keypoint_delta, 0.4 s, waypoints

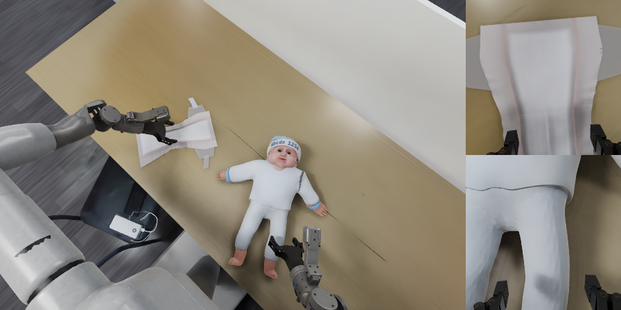R 170 832 -50, -12 83 55, 98 20 -8, 72. L -234 874 347, 62 77 14, 22 -1 -97, 69. Camera 937, 0 96 28, 100 0 0

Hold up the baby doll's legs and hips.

R496537503498500500497501499 L509540507500499508502499494
